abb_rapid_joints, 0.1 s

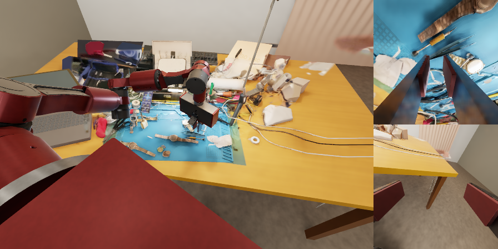R joints 74 -67 -79 -127 18 43 -8, 428 -425 89, 94 -1 -33, 9 -95 29, 92. L joints -135 -69 152 -104 -51 105 116, 519 301 53, 0 -1 -100, 3 100 -1, 19. Torso joints 502. Base. Head 37 49. Camera 81 35 656, 53 39 -75, 60 -80 0
T_ROB_R: MoveAbsJ [74.4,-66.5,-79.4,-127.3,17.6,42.6,-8.0], vmax, fine, tool0;
T_ROB_R: g_MoveTo 91.6;
T_ROB_L: MoveAbsJ [-134.6,-68.6,151.6,-103.5,-50.5,104.5,115.6], vmax, fine, tool0;
T_ROB_L: g_MoveTo 18.9;
Set_torso [502.0];
Set_base [0.0,0.0,0.0];
Set_head [37.2,48.7];

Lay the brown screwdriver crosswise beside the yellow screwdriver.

T_ROB_L: MoveAbsJ [-136.5,-68.1,153.5,-101.0,-52.1,102.4,123.6], vmax, fine, tool0;
T_ROB_L: g_MoveTo 19.2;
Set_base [-0.1,0.0,0.0];
Set_head [37.1,48.7];
